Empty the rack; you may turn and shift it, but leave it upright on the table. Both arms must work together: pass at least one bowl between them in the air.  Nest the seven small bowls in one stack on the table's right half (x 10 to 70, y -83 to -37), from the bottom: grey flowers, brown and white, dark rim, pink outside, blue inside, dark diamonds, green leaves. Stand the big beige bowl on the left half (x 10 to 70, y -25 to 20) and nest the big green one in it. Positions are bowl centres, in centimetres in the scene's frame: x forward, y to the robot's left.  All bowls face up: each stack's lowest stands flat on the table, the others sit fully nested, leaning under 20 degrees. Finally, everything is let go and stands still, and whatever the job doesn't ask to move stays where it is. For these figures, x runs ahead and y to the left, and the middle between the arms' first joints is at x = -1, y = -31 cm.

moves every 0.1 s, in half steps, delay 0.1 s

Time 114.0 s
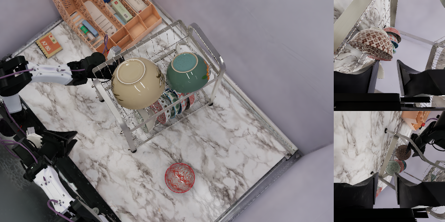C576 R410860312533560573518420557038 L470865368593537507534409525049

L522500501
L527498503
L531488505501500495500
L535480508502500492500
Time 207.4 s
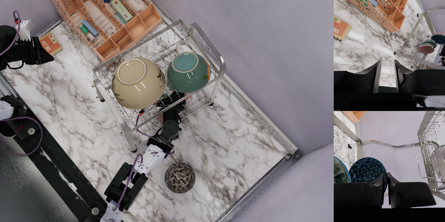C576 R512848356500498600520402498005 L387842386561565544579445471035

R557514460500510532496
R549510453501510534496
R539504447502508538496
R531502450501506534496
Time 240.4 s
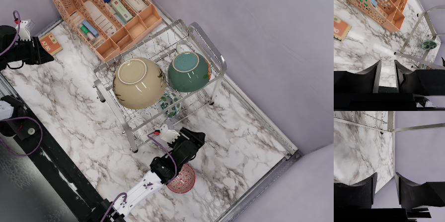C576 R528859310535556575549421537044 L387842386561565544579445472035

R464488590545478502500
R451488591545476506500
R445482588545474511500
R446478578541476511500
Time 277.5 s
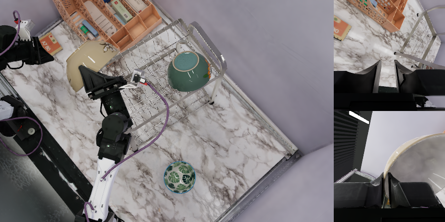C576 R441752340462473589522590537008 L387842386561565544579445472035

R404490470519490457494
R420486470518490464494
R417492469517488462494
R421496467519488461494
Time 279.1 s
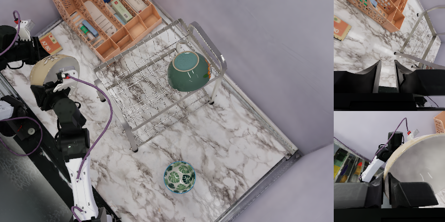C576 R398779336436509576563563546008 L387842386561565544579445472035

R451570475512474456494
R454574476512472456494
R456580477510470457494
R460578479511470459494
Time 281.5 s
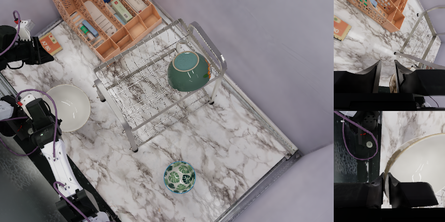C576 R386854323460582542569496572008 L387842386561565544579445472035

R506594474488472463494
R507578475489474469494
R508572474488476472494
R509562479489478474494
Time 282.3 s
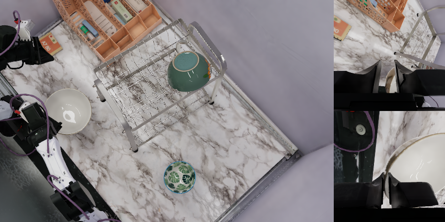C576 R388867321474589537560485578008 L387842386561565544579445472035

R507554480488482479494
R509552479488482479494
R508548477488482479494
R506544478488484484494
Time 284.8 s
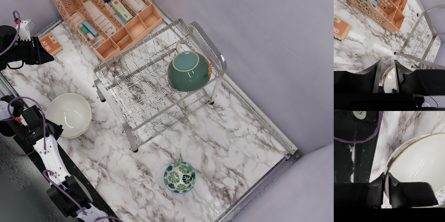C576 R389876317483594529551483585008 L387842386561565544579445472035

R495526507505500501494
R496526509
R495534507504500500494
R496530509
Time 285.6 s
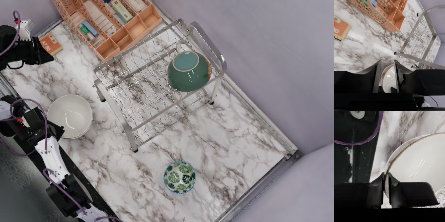C576 R389880317482594530551483584008 L387842386561565544579445472035

R500534504
R501536502501500495494
R501534502501500495494
R499528505
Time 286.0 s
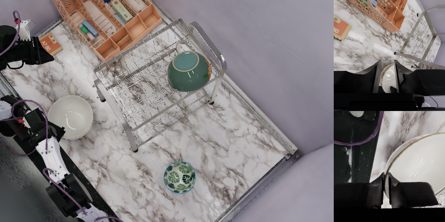C576 R389883317482594530551483584008 L387842386561565544579445472035

R499524505
R499520505501498495528
R499518505501500495528
R498520501500498496524
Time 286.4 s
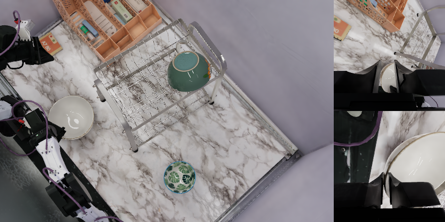C576 R389884318484593532551480584021 L387842386561565544579445472035

R498522492495498499500
R496524486490496499500
R498524485490496499500
R498524485490496499500
R498522485490498499500
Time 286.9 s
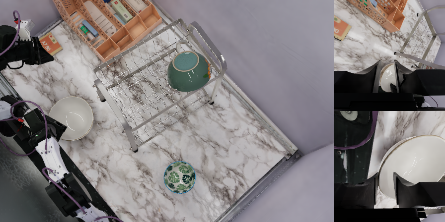C576 R389884320485592535551477583034 L387842386561565544579445472035

R499516487493498500500
R499510487494498501500
R500506488
R503506489
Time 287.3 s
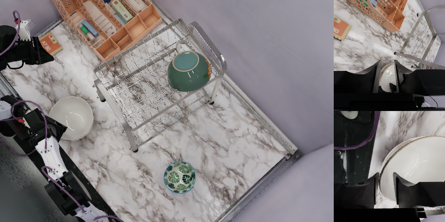C576 R389885319485593533550479584034 L387842386561565544579445472035

R504504491
R503502494
R503498498
R503496498
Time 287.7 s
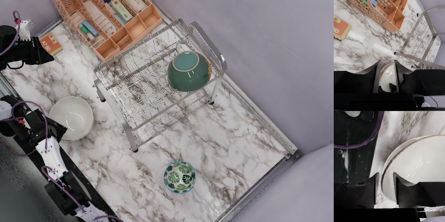C576 R389886318484594531550480584034 L387842386561565544579445472035

R502496499
R503496501
R503496501
R501496502
R501496502
R501496502
R501496502
R501496502
R501496502
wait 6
R500474500
R501452497
R502432496
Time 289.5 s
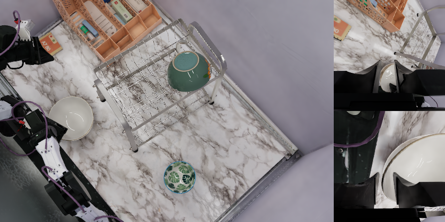C576 R389886317485594530550481585034 L387842386561565544579445472035

R501416502
R505404504504506507517
R513404499503510512517
R525398495500518523512
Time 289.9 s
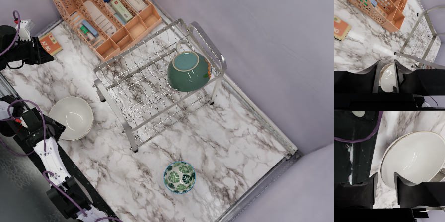C576 R390875317484593532550480584044 L387842386561565544579445472035

R535390493497526534500
R542380496498532545500
R541376495500532548500
R536376491502532552500
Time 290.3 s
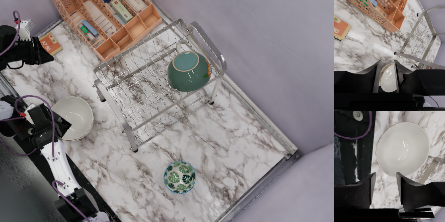C576 R397860316475590535562487578051 L387842386561565544579445472035

R532378491502530552500
R532376491503530554500
R534374494506530554500
R537372492508528553500
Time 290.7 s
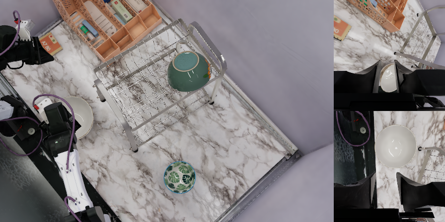C576 R405842315462581544575500566051 L387842386561565544579445472035

R539368491511528554500
R541364490512528553500
R542364489515526554500
R545362490519526552500
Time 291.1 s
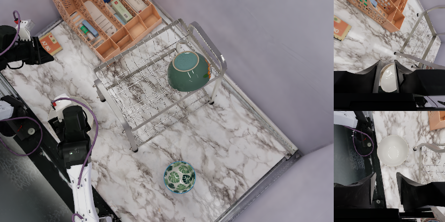C576 R414823314454568557584514552051 L387842386561565544579445472035

R550360490520526551500
R552360490522526550500
R556362493524526549500
R561372497523526547500
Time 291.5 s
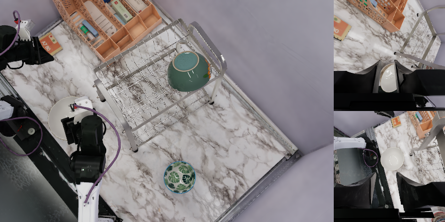C576 R425804312453550572588527539051 L387842386561565544579445472035

R566378501523526547500
R574390512523526547500
R583400519521526548500
R584418525518522543500
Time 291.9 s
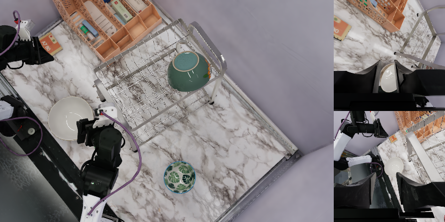C576 R439789311459535584587542525051 L387842386561565544579445472035

R582428529516520539500
R569444531513514534500
R575464537510514533500
R582474538507514533500
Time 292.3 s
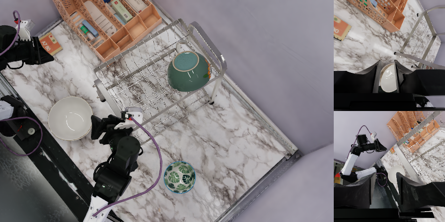C576 R451781312467523591581556515051 L387842386561565544579445472035

R589480538507514533500
R597492539505514532500
R599502539503514533500
R603508537501514534500
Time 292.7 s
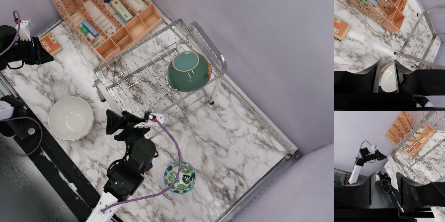C576 R464778315474517595574567509051 L387842386561565544579445472035

R576508532502510527500
R577510529503508526500
R581512527503510526500
R599512528504512530500
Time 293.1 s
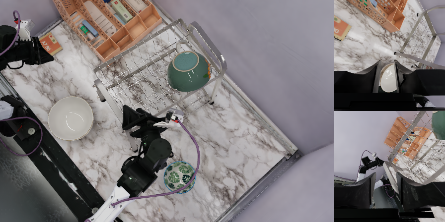C576 R475779317479514597565576503051 L387842386561565544579445472035

R585514527502510524500
R586520529502508527500
R585520527504508528500
R599520523505512529500
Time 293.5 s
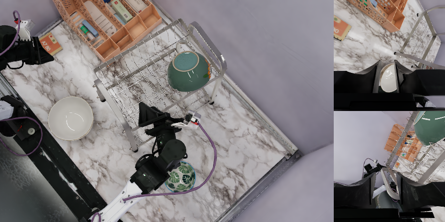C576 R486780319484512598556583499051 L387842386561565544579445472035

R585520522503510526500
R588524523503510526500
R588526523504508528500
R601526522506510531500
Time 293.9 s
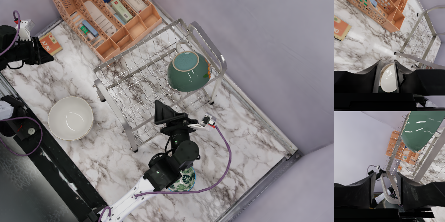C576 R498782321490509599544590497051 L387842386561565544579445472035

R585526520505508525500
R585530522506508526500
R583528523507508528500
R596530525508510530500
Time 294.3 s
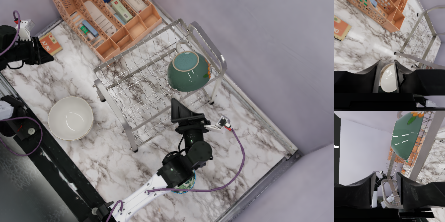C576 R509786323494506600531595496051 L387842386561565544579445472035

R582532522505508525500
R580536523506508526500
R570526522507508524500
R568518521510508522500
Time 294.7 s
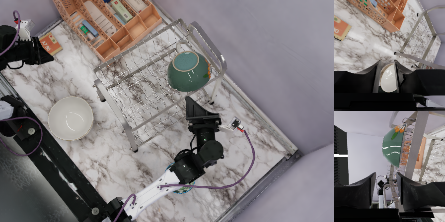C576 R519791325497506600518598495051 L387842386561565544579445472035

R568524521508508521500
R559522519506508518500
R551516519505508513500
R542506520505508509500
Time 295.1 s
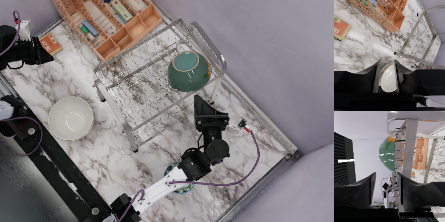C576 R526795328499504600505600496051 L387842386561565544579445472035

R537502520506506503500
R536504523506506503500
R535506524505506504500
R535508524505506504500
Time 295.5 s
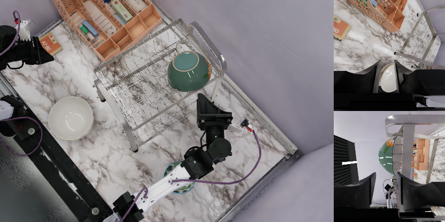C576 R528796329500503600501600497051 L387842386561565544579445472035

R535508524504506502500
R530506520504506502500
R524504518
R521502516
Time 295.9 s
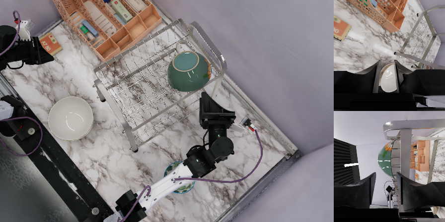C576 R531797330502503600498600497051 L387842386561565544579445472035

R518502515
R518502515
R517502513
R514504513
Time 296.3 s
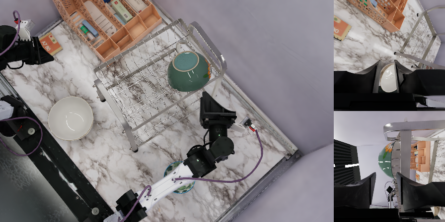C576 R532797331502502600497600498051 L387842386561565544579445472035

R508504509
R501498506
R498494501
R499494498
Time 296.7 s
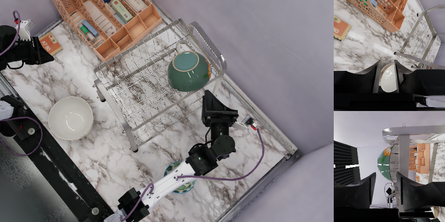C576 R533798332503502600497600498051 L387842386561565544579445472035

hold
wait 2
R493498508
R487496521
R480494530
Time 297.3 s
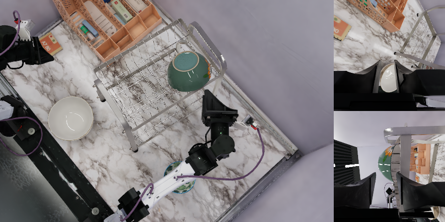C576 R533797333504501600498600499051 L387842386561565544579445472035

R477494536
R483504535
R490508531
R500514521496502505500
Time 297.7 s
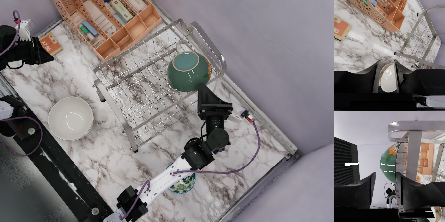C576 R529794337502499600501600501051 L387842386561565544579445472035

R498518524496502505500
R493518527496500505500
R489518529494500506500
R485518534494498506500
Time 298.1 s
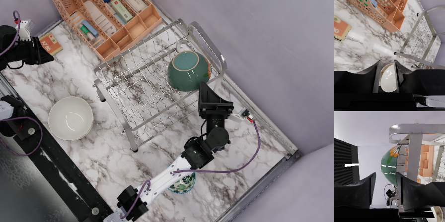C576 R530794338504499600501600501051 L387842386561565544579445472035

R482522536494498506500
R478524538494496506500
R479528535494494506500
R480526530494494506500
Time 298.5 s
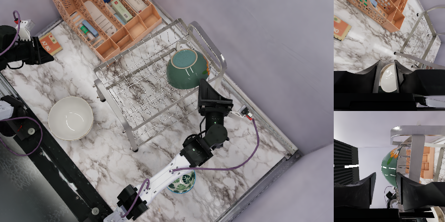C576 R529793341506499600501600501051 L387842386561565544579445472035

R490522515494496506500
R499514503
R502510499
R502510499
